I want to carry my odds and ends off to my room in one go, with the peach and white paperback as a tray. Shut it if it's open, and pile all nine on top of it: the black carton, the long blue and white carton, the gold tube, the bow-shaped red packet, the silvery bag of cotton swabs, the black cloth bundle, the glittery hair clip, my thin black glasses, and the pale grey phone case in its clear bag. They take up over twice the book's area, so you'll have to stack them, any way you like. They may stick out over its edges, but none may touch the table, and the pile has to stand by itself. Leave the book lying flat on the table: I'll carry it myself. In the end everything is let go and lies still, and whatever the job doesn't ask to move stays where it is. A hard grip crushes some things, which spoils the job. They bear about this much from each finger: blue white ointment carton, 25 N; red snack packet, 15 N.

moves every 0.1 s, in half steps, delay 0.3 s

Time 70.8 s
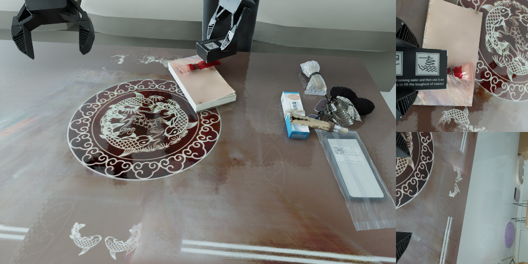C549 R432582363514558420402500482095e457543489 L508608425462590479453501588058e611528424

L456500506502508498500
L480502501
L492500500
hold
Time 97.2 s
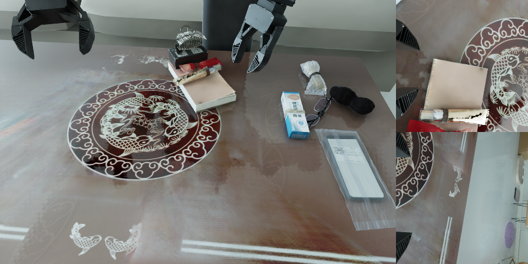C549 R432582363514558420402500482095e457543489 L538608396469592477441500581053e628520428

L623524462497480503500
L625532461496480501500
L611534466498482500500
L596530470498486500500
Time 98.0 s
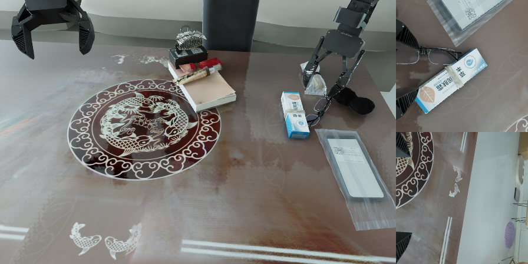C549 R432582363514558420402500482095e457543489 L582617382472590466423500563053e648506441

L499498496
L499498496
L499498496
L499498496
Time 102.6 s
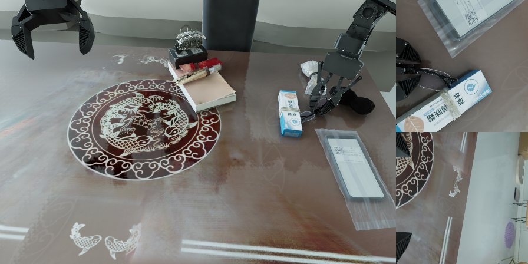C549 R432582363514558420402500482095e457543489 L580626376472590466422500563016e643512438

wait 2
L502496500
L502492500
L502480500
L497466497
L493454489
L493450487
L495466487
L493482487
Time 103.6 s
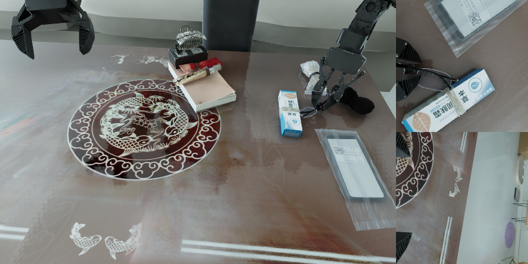C549 R432582363514558420402500482095e457543489 L581622378473591467422500563016e645510439

L494490491
L495490489
L495492489
L495492489
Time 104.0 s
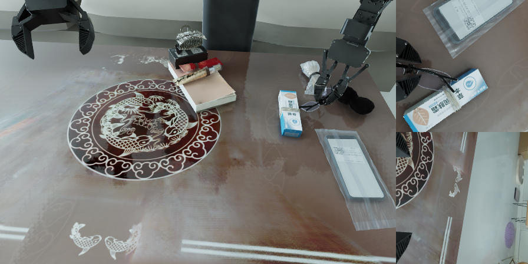C549 R432582363514558420402500482095e457543489 L581619377473590467422500563016e646508439

L496494493
L497496495
hold
hold
hold
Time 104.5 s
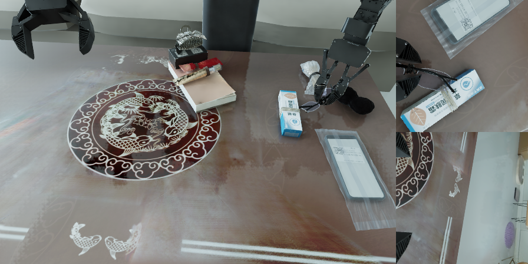C549 R432582363514558420402500482095e457543489 L580618376472590466422500563016e646507439

hold
L500480500
L498460500
L492458500
L480464504500504500500
L454482515500506500500
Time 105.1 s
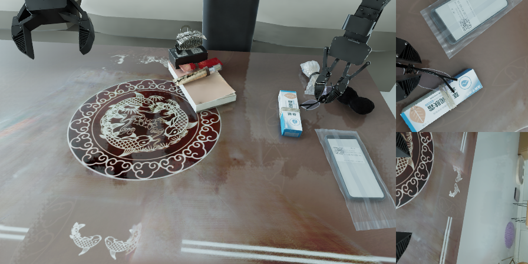C549 R432582363514558420402500482095e457543489 L580614376472590466422500562016e647506438

L432494517500508500500
L398500531502512502500
L387500534500514500500
L375500537500516502500
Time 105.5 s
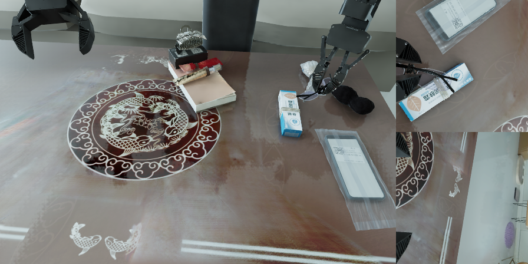C549 R432582363514558420402500482095e457543489 L572610378472590467424500565016e645507437

L377500538502516502500
L379500536500514500500
L381502535500514500500
L379502538502516502500
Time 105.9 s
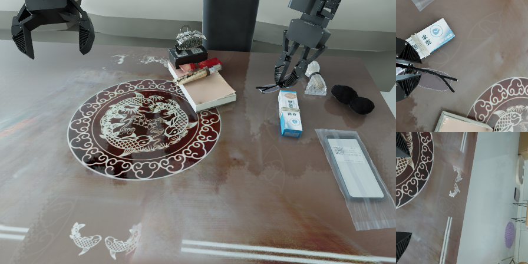C549 R432582363514558420402500482095e457543489 L548609385468590470431500572016e635517431

L383502535500514500500
L396502530500512500500
L411504531502512500500
L440502518500508500500
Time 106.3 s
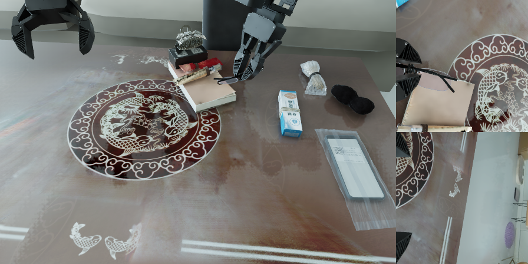C549 R432582363514558420402500482095e457543489 L523609391466590472438501579016e619525426

L456502514
L483504506
L495502505
L503504503
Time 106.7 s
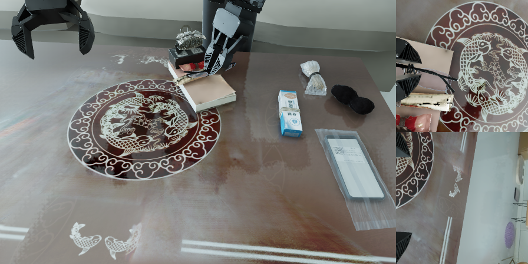C549 R432582363514558420402500482095e457543489 L509609395464590475443500582016e608530423

L503504503
L503504503
L503504503
L502504502
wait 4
L500514500
L500526500
L498528502
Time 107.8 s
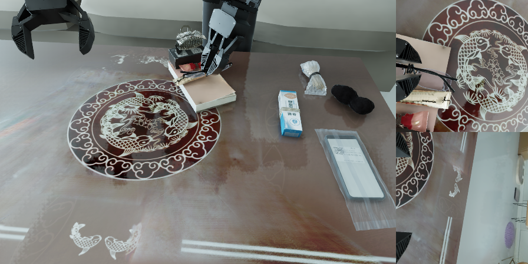C549 R432582363514558420402500482095e457543489 L508609396464590475443500582016e606530424

L497522503
L497512503
L496508501
L494510501
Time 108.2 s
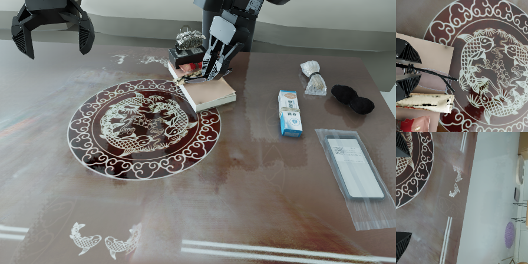C549 R432582363514558420402500482095e457543489 L509615396464590475443500582016e606531424

L496514501
L495514503
L494512501
L496506501500502500514
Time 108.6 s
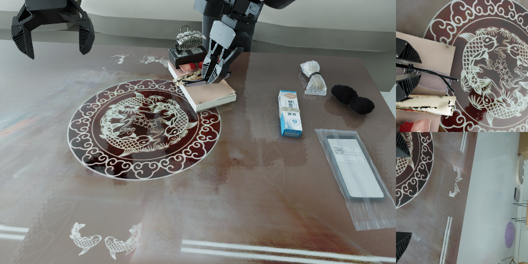C549 R432582363514558420402500482095e457543489 L509617396464590475443500582016e605531425

L496500501500502500508
L496496499500500500505
L495496497
L495496497
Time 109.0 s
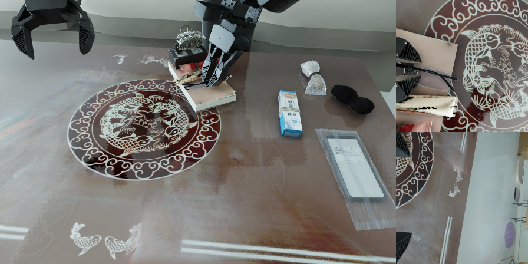C549 R432582363514558420402500482095e457543489 L509619396464590475443500582024e605532425

L495496497
L497496497
L499498496
hold
hold
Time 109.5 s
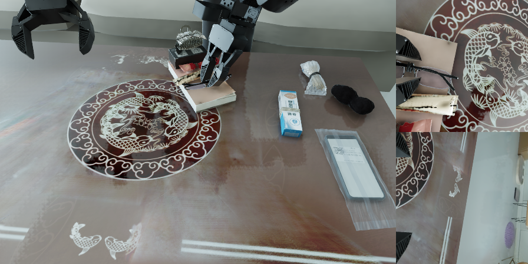C549 R432582363514558420402500482095e457543489 L508619396464590475443500582024e605532425

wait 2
L502478500
L504456499
L520450489498492500540
L536454486498484500540
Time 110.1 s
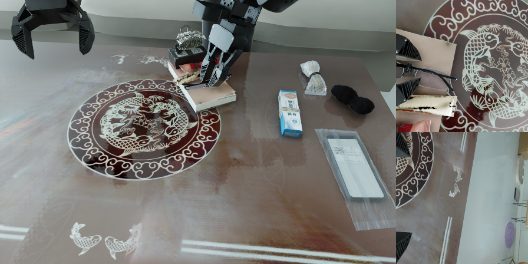C549 R432582363514558420402500482095e457543489 L508618396464590476443500582024e606531425

L570478482500468502534
L593496475498454502515
L613508474500446500505
L610508477500446502500
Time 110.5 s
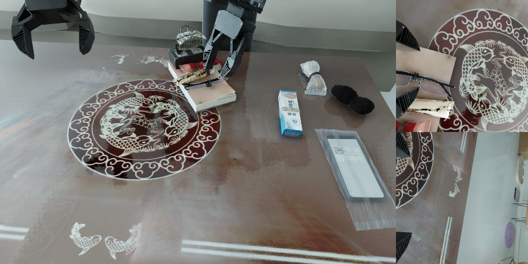C549 R432582363514558420402500482095e457543489 L515608392467589470433500574061e612530427

L617516473500448500500
L621524474500450500500
L611526475500456500500
L600528479500462500500
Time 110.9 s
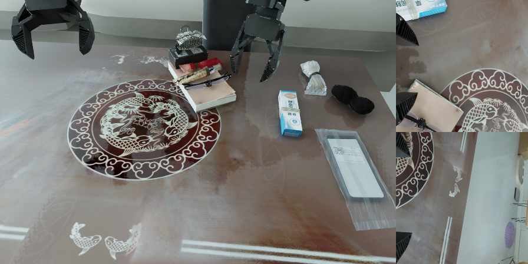C549 R432582363514558420402500482095e457543489 L539610385481589458409500542066e625529437

L573524486500472500500
L552520494500482500500
L522510499500492500500
L511506502
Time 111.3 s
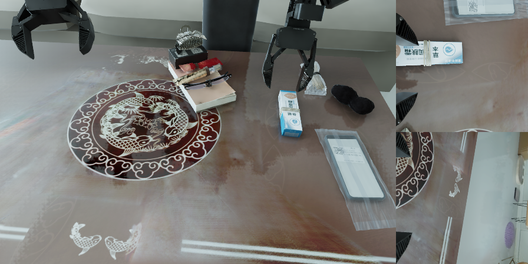C549 R432582363514558420402500482095e457543489 L559614380493588454401500516066e632527444

hold
hold
hold
hold
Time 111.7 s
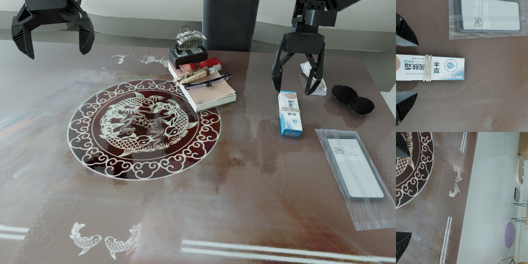C549 R432582363514558420402500482095e457543489 L561616379494588453401500512066e633527445

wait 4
L500512490
L500522482
L499522478500504500500
L499512486
L500510490
L494512493
L496514493
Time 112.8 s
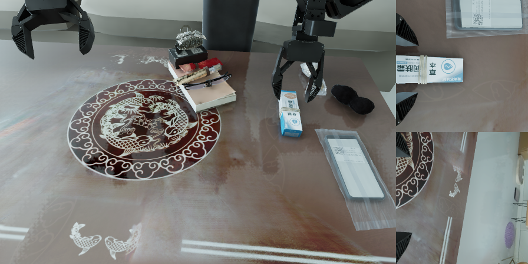C549 R432582363514558420402500482095e457543489 L562620376494588454401500513066e631528444

L496512491
L496512491
L496512491
L497508495
